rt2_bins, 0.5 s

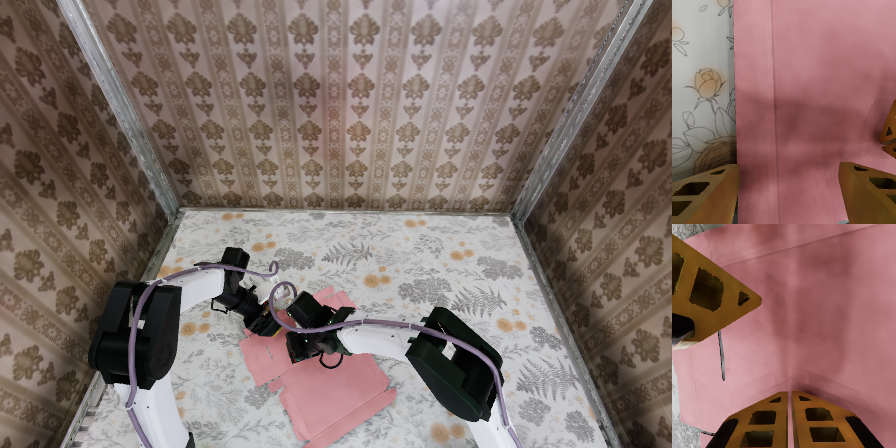R 270 117 15, 16 48 -86, 45 -81 -37, 0. L 339 178 26, 3 -54 -84, -82 -49 28, 55. Camera -81 7 856, 67 2 -74, 3 -100 0

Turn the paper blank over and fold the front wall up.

0 128 128 128 128 128 128 255 127 128 118 128 128 128 101
